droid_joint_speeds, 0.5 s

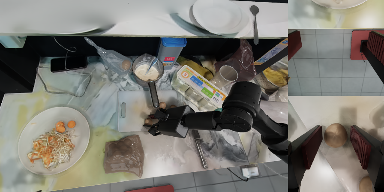R joints -29 86 61 -56 43 72 -6, 570 76 32, 24 35 -90, 82 -57 0, 42. L joints 50 72 -95 -113 -48 143 -49, 370 463 143, 0 1 -100, -2 -100 -1, 86. Camera 433 176 618, 40 -14 -91, -10 -99 11

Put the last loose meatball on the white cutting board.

[0.00, -0.05, 0.00, -0.16, 0.02, 0.12, 0.08, 0.39, 0.00, 0.00, 0.00, 0.00, 0.00, 0.00, 0.00, 0.00]
